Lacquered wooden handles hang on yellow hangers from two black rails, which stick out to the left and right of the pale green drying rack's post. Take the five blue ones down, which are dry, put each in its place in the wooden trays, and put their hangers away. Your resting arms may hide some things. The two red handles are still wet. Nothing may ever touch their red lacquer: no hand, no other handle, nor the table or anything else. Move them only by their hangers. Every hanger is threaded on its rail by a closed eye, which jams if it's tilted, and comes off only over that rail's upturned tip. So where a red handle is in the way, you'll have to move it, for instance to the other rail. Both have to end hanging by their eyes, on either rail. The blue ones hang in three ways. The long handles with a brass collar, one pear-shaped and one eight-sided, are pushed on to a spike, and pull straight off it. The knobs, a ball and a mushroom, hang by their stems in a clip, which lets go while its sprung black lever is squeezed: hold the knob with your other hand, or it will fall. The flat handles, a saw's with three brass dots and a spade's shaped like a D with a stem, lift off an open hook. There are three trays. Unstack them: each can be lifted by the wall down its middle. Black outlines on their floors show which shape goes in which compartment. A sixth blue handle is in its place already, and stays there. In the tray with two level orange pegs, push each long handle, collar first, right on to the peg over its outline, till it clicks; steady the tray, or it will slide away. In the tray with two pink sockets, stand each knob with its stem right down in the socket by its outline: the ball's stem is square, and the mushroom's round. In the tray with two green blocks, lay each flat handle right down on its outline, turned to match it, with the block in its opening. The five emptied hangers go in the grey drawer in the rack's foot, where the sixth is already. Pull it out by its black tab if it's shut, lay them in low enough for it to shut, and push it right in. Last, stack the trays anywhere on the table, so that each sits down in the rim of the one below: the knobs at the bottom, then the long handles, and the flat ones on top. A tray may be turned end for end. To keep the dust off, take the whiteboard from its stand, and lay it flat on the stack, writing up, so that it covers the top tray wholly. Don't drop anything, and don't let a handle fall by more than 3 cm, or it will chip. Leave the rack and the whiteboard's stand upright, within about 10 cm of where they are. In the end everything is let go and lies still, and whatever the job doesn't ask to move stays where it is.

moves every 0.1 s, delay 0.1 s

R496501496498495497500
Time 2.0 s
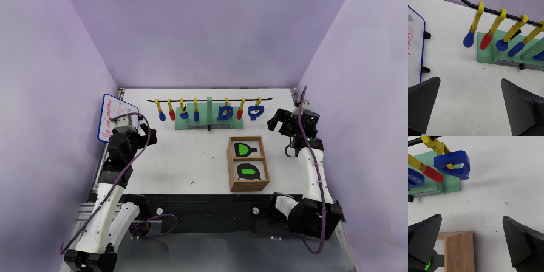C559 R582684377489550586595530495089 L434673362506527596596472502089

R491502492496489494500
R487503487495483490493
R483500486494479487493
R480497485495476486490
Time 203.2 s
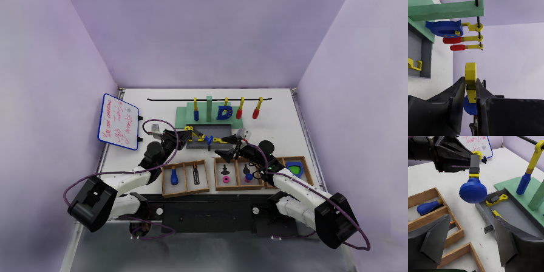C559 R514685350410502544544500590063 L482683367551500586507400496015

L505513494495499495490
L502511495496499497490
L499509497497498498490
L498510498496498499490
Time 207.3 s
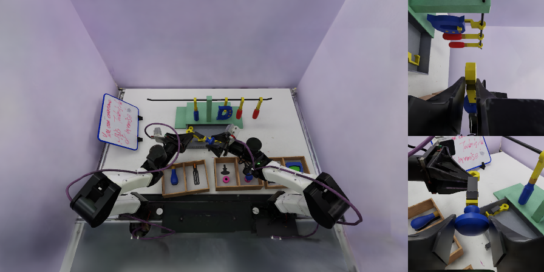C559 R503685355411500546546501589046 L483686366551501586501400501015

R500502499
R500502499
R501502499
R501502499
R500502499
R500502499
R500502499
R501502499
R501502499
R501502499
R500502499
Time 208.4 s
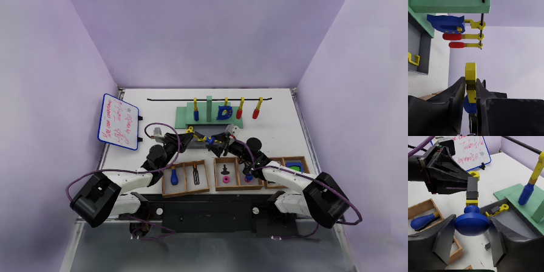C559 R503685355411499546546501589046 L483686366551501586501400501015

R500502499
R500502499 L500500499500500500514
hold
hold
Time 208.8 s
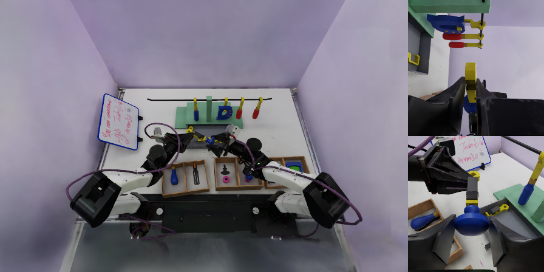C559 R503685355411499546546501589046 L483686366551501586501400501020

L500500500500500500491
L500500500500500500489
L500500500500500500492
hold
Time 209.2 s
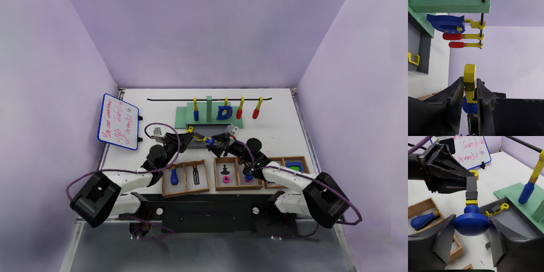C559 R503685355411500546546501589046 L483686366551501586501400501018

hold
hold
L500499501500498500520
L499497503500497500520
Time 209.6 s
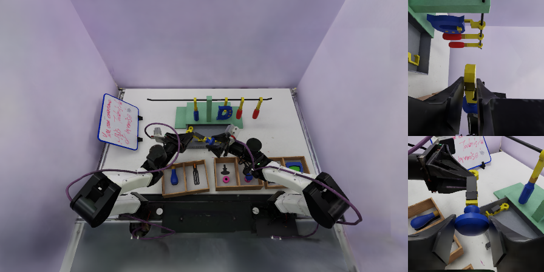C559 R503685355411500546546501589046 L483686366551501586501400501020

L499496505500495500536
L498495507499494500523
L497498506499494500516
L496501505498495500500
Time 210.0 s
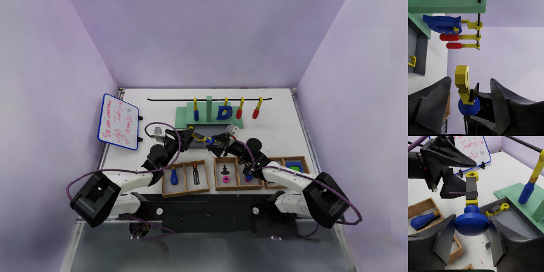C559 R503685355411500546546501589046 L484684367550500587500400500058

L495503503498496501500
L496503503498497501500
L497503502498497501500
L497502502499497500500
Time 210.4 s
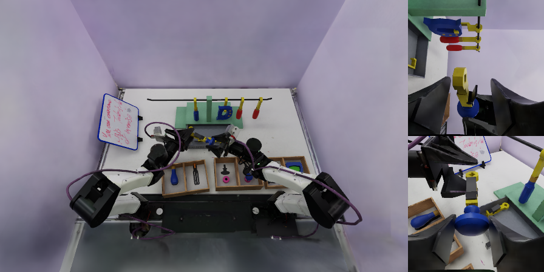C559 R503686354411500546546501589046 L483684367549501587501400500058

L497502502
R500498500 L498501501
R500498501
R500498501
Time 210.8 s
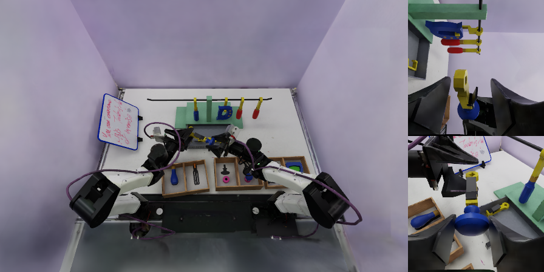C559 R503686354411500546546501589046 L483684368546501589501400501058

R500498500
R499498500
R499498500
R500498501 L502503496501500497500
L503504494503499494500
R500498501 L508504491504498494500
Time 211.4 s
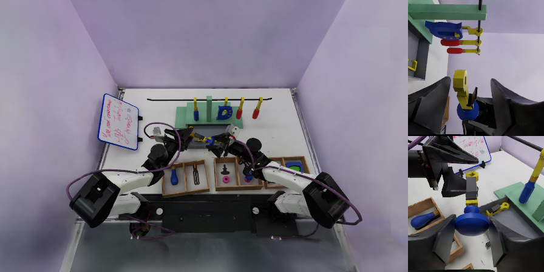C559 R503686354411500546546501589046 L483684367546500589499400500058

L509506490503498495500
L506500492503497496500
L503496495503497497500
L502499497502497498500
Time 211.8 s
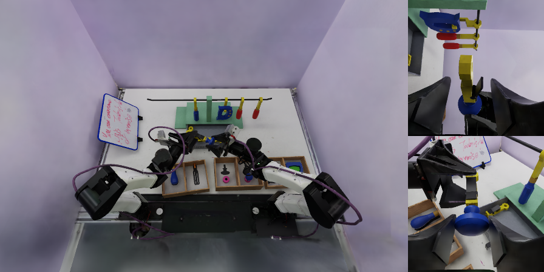C559 R503685355411500546546501589046 L488685364547496588495400498058

L503503497
L505504496
L504503497
L502502498
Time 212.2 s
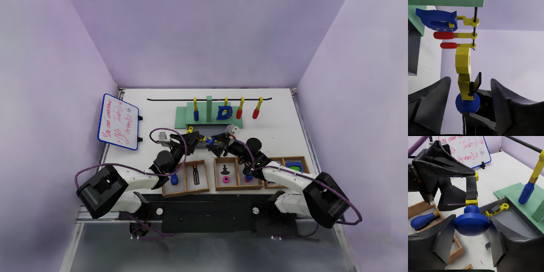C559 R503685355411500546546501589046 L489685363546495589494400498058

L499502501
L498502501
L499502501
L499502501500499500483
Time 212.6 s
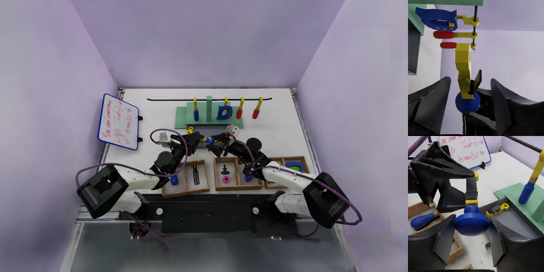C559 R503685355411500546546501589046 L490685363545495589494400497058

L499503501500500501483
L499503500500500501472
L499503500500500500484
L500505499500500501480
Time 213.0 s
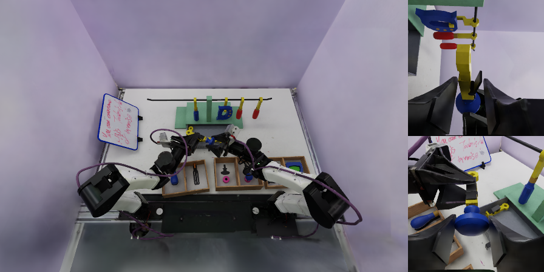C559 R503685355411500546546501589046 L490685363544495589494400497033

L500506499500500501489
L500505499500500501474
L499503499500500500480
L499503499500500501481
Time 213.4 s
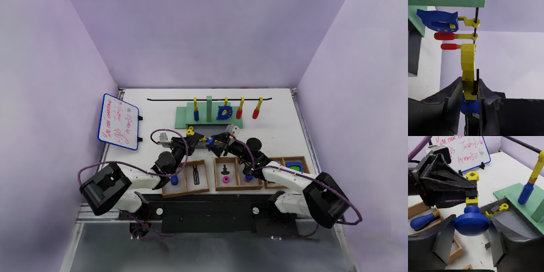C559 R503685355412500547547501588046 L490686363544495590494400497021

L499503498500500501481
L499503498
L499503499
L499502499
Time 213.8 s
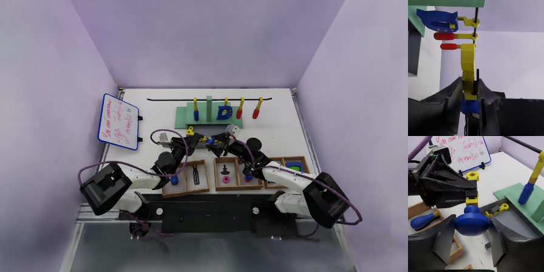C559 R503685355411500546546501589046 L490686363544494590494400497021

L500502499
L500502499
L500502499
L500502500
L500502500
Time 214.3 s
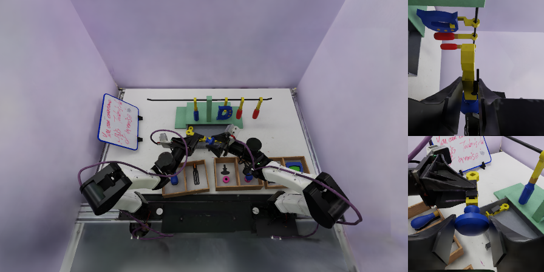C559 R503685355411500546546501589046 L490686363544494590494400497021

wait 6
R503501498 L495502502
R505501497 L492501505499499500490
R505501496 L492501505
R507501495 L491501506
R509502495 L491502506
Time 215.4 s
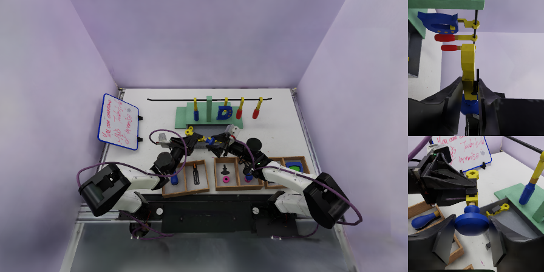C559 R503685354411500546546501589046 L488685363544494590494400496021

R510503495 L489503507
R511504495 L490503507
R511507494 L493498505500502499490
R510510494497500498490 L495494503501503498490
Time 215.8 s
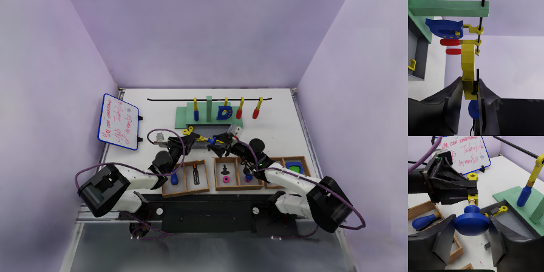C559 R505683353411497546546499589046 L485688365542497591497400498021

R508511495497500497490 L497493501502503497490
R506513497496500497490 L499493500502503497490
R504515498496500497490 L501493499502502497490
R504516499495501497490 L500491500502502497490
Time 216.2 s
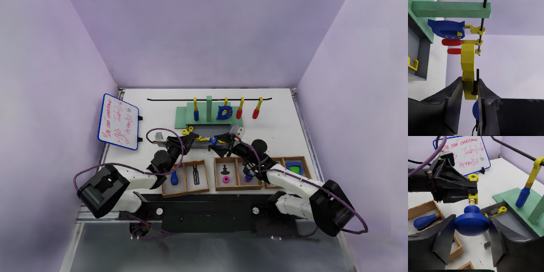C559 R506681352411496546546499589046 L484688365543498590497400499021

R504516498496501497490 L500491501502501497490
R504515499496501497490 L500491501502501497490
R503513499496500497490 L500491501502500497490
R502507500497500498490 L500491501502500497490
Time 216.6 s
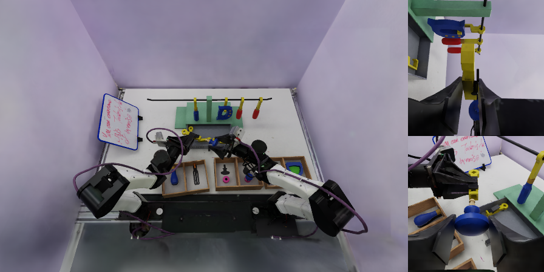C559 R507684352411498546546500589046 L484688365544498590497400499021

R501503500 L500492501502500497490
L500494501
L500495501
R500498499 L500498501
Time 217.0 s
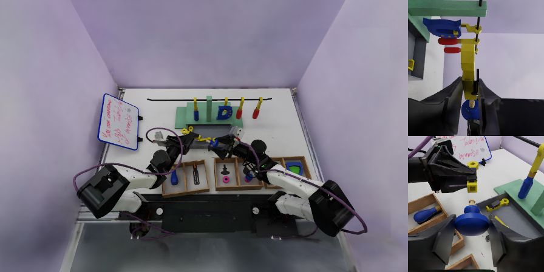C559 R507686352411501546546501589046 L484687365544495589496400497021

R500498500
R500498500
hold
hold
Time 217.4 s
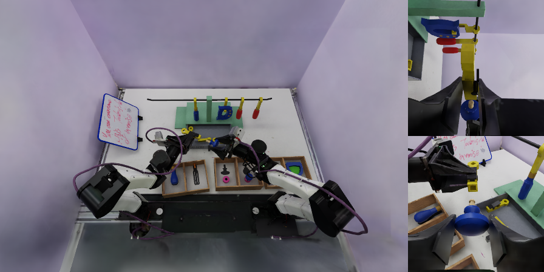C559 R507685352411501546546501589046 L484686365544495589494400497021

R502502497495504497490 L502503503501504506490
R504505494490507494490 L503505505502507511490
R507508491485510490490 L505508507504511517490
R508509492481513488490 L509512506505514523490
R509512494478515486490 L511516504505517526490
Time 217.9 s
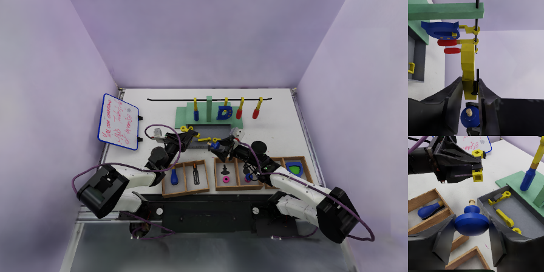C559 R509686349413508549549505587046 L483685368548495587500400494021

R511518494476517484490 L512520502505518528490
R513522493475517483490 L512522501504519528490
R515522492475518482490 L512524501504519529490
R516519492475518483490 L511526501503519529490
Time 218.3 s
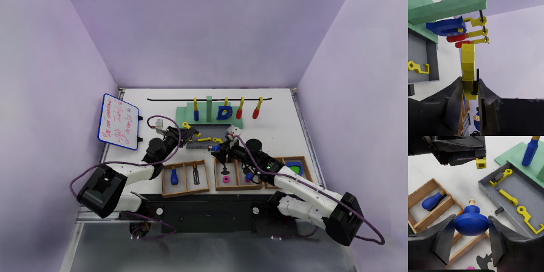C559 R510688346421529554560514579046 L485686371560500580519403486021

R516518491476518483490 L510527501503519529490
R516520490476518483490 L509528501503519529490
R517520489476517482490 L507529500503519529490
R517519488476517482490 L506529500503518529490
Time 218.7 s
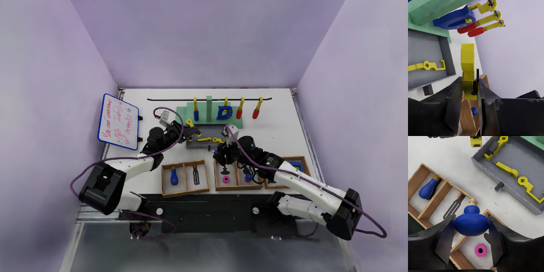C559 R513692343435552555572521566046 L487688374570511570538411476021

R517516488477517483490 L505529500503518529490
R517516486477517483490 L504528500503518529490
R517515485478517483490 L503529500503518529490
R517514484478516483490 L501529499503518528490
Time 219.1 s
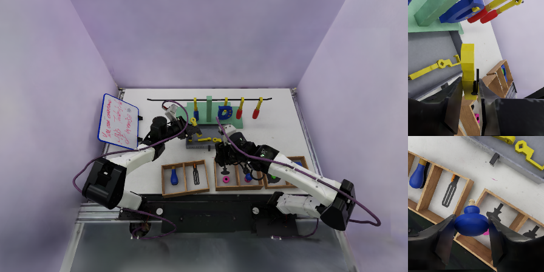C559 R516696340451573548583522551046 L490691377576525560553423464021

R517513484478516483490 L500530498502518528490
R518513483478516483490 L500529497502518528490
R518512483478516482490 L500528497502518528490
R518512482478515482490 L500527495502518528490
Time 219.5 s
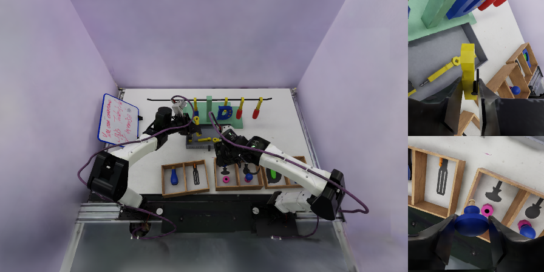C559 R518699336468587536592519534046 L491695380576539552564439452021

R518511481478515482490 L501527494502518528490
R518511480478515482490 L500528493502519529490
R518510479477515482490 L500528493502518529490
R518509480478514483490 L498528494502518530490
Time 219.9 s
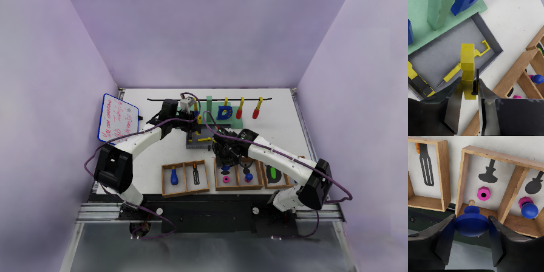C559 R521703332486597521598510519046 L492698383573553543567457439021

R518507480478514484490 L497527493502517530490
R515504483484510488490 L496526493502517530490
R511500487489506492490 L495525493502517530490
R508497490494503494490 L494525494502518530490
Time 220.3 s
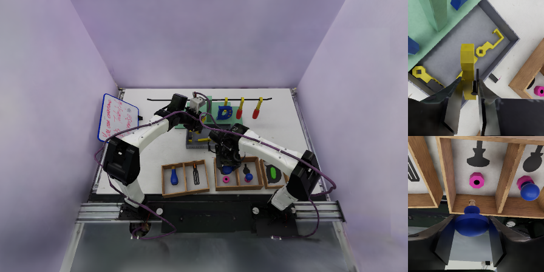C559 R523706329498600505600501507046 L494701385565567537565476428021

R507496493496502496490 L493524494502518530490
R506497495497501496490 L493524494502518530490
R506497495497501496490 L492523493502517530490
R505498496498501496490 L492522493502517530490
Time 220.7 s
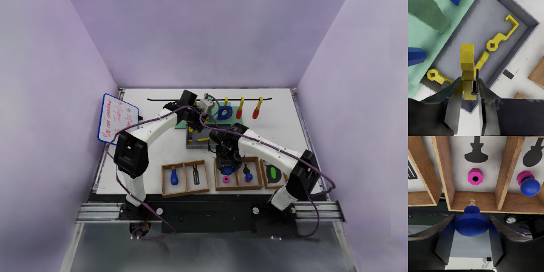C559 R524705328500600503600500506046 L495705388554578532557494418021

R504499498499501497490 L491521493502517530490
R503500499 L490520494502518531490
R501500500 L490519494502518531490
L489518494502518531490
